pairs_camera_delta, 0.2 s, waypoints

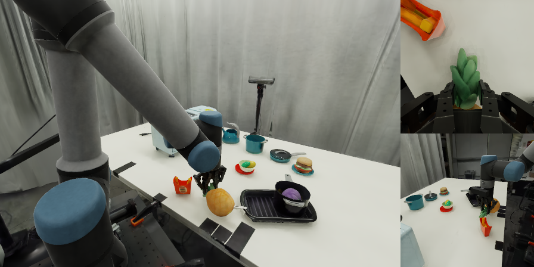R 38 214 689, 1 93 37, 87 -20 46, 31. Camera 509, -1 -93 -36

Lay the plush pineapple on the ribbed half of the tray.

position x=+63 y=-48 z=-8 rotation rx=+2.7 ry=+6.5 rz=+4.6 grip=-31
